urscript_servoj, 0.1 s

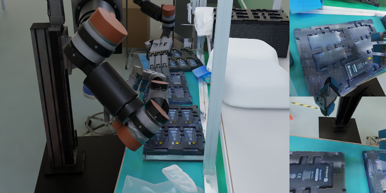R joints 137 -60 -8 103 -38 8 -82, 203 -126 95, -37 -17 -91, -52 -77 36, 138, tips -101 -33 150, -160 -195 131, -132 -216 127, -104 -234 125. L joints -142 -60 -13 85 41 52 106, 349 190 67, 24 5 -97, 19 -98 0, 120, tips -105 42 145, -143 183 138, -114 201 137, -81 211 137. Torso joints 510. Base. Camera 113 -1582 872, 8 88 -47, 100 -9 0
servoj([2.3843, -1.0393, -0.1416, 1.7944, -0.6619, 0.1466, -1.4351]) # right
rq_move(7) # right
set_thumb([-0.101, -0.033, 0.150]) # right
set_index([-0.160, -0.195, 0.131]) # right
set_middle([-0.132, -0.216, 0.127]) # right
set_ring([-0.104, -0.234, 0.125]) # right
servoj([-2.4784, -1.0491, -0.2317, 1.4889, 0.7155, 0.9136, 1.8532]) # left
rq_move(44) # left
set_thumb([-0.105, 0.042, 0.145]) # left
set_index([-0.143, 0.183, 0.138]) # left
set_middle([-0.114, 0.201, 0.137]) # left
set_ring([-0.081, 0.211, 0.137]) # left
set_torso([0.510])
set_base([0.000, 0.000, 0.0000])

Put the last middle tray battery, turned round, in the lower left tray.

servoj([2.3466, -1.0470, -0.0707, 1.7571, -0.8262, 0.2031, -1.2873]) # right
rq_move(5) # right
set_thumb([-0.101, -0.034, 0.149]) # right
set_middle([-0.132, -0.215, 0.127]) # right
set_ring([-0.103, -0.234, 0.125]) # right
servoj([-2.4563, -1.2423, -0.3289, 1.1793, 0.7331, 1.2267, 1.9316]) # left
rq_move(51) # left
set_thumb([-0.105, 0.044, 0.145]) # left
set_index([-0.139, 0.178, 0.140]) # left
set_middle([-0.111, 0.195, 0.139]) # left
set_ring([-0.078, 0.205, 0.138]) # left
set_base([0.000, 0.000, -0.0011])
